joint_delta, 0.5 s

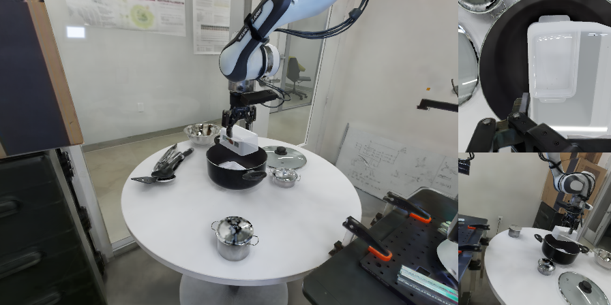R joints 17 39 -12 -98 10 137 -3, 673 70 192, 1 0 -100, -7 100 0, 79. Camera 45 542 509, 74 -51 -45, -55 -83 2

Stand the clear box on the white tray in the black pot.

R484522513522499499495460
